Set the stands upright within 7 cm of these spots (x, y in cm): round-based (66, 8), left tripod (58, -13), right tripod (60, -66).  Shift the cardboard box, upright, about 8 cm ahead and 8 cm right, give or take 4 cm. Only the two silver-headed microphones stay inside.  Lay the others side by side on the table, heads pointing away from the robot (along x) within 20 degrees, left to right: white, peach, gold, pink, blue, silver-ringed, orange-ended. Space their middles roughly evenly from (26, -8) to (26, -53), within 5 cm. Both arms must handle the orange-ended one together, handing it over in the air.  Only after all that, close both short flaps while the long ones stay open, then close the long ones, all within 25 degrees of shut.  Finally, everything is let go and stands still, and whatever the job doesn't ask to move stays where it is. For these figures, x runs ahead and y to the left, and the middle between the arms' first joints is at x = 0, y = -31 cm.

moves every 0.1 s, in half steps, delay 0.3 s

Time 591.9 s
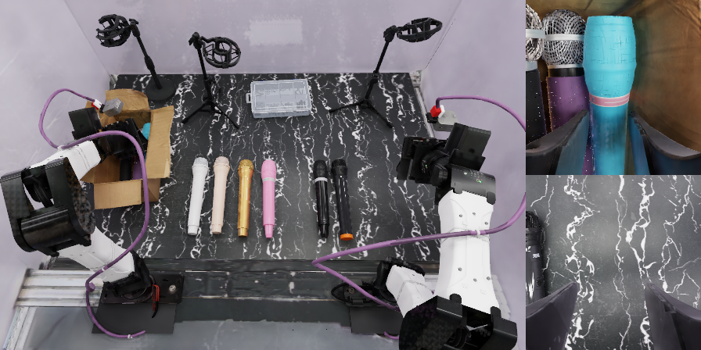C560 R589665351506568573600501492062 L408691384525566571593462503037

L498512492494498502500
L498510492494498502500
L500510492
L498510492494498500463
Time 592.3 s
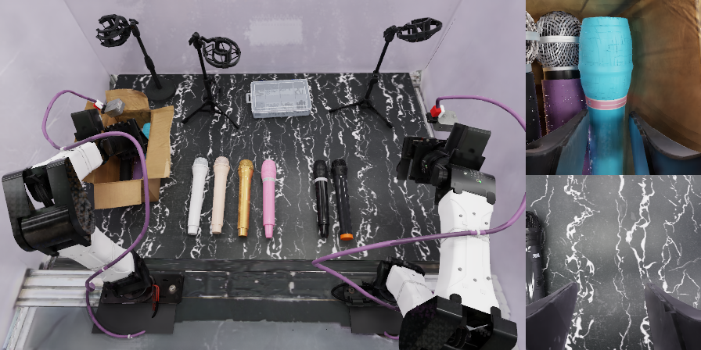C560 R589665351506568573600501492062 L409691384525565572593462502037

L498510492494498500463
L500508494496500499469
L502506493496500499469
L502506493496500499469
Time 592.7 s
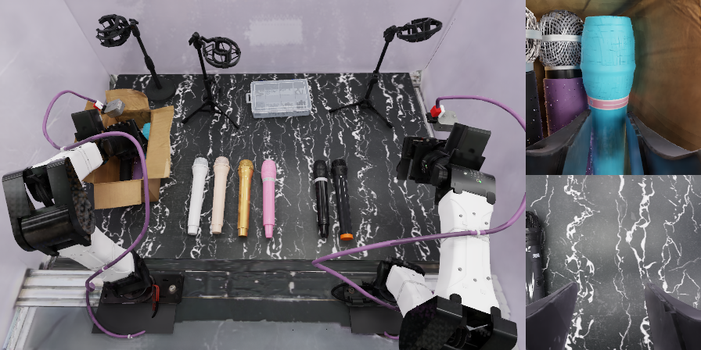C560 R589665351506568573600501492062 L409692384524566572593463503032

L500506494
L500506494
L500506494
L501506496
L500500506498502499490
L500496516
L496486524506500498490
L494476531512498499490
L483452523525494500490
L474430519535490501490
L465398517538490502490
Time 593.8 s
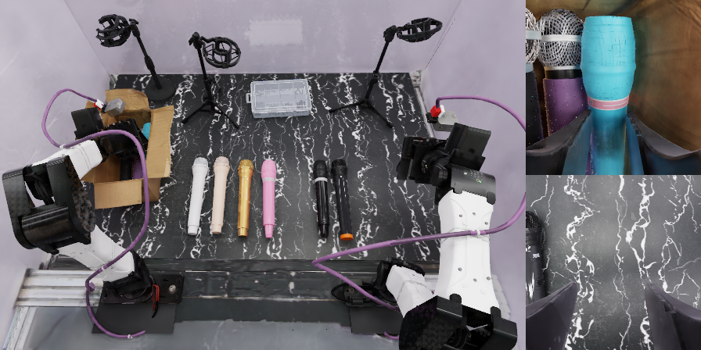C560 R589665351506568573600501492062 L409692385525567570592462504032

L453366517538490502490
L444334523536494503490
L460348529534498503490
L465330534532504504490
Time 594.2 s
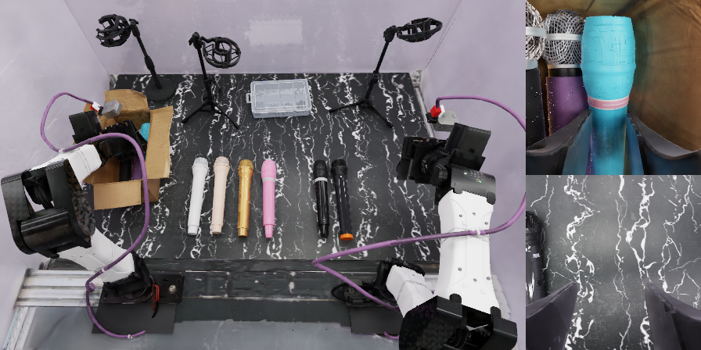C560 R589665351506568573600501492062 L406689383521564574592461507032

L473326530530510504490
L480346526530512503490
L473334524530512504490
L478338518528512503490
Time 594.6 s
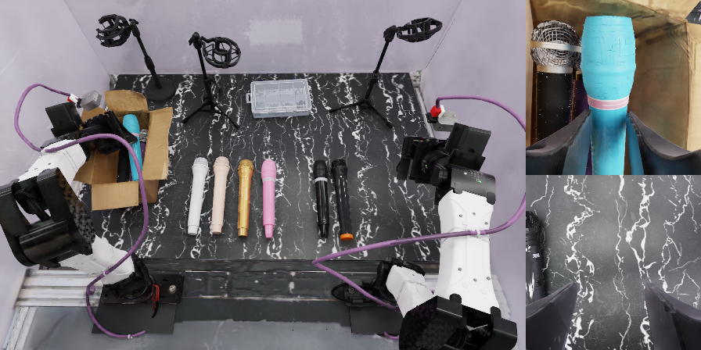C560 R589665351506568573600501492062 L399678384517563575591461512032

L486354518528512503490
L481348522530512504490
L490382515523514502490
L490386515523514502490
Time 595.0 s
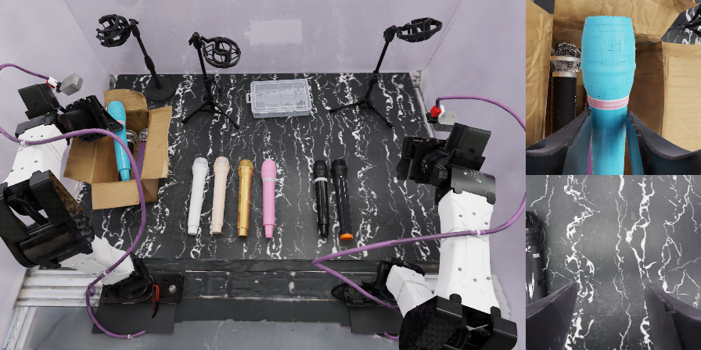C560 R589665351506568573600501492062 L393662385516561578592462511032

L494398518526512504490
L504416515526512504490
L508426516526512504490
L507426519526512505490
